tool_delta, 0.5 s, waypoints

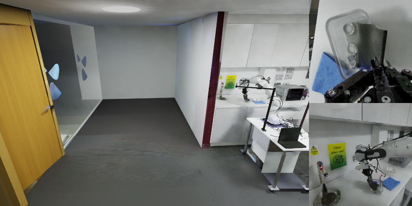R 1746 1035 3050, 16 93 -32, -39 36 85, 5. Camera 1141, 0 36 93, 100 0 0

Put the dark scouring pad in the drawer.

R436444440502494489495
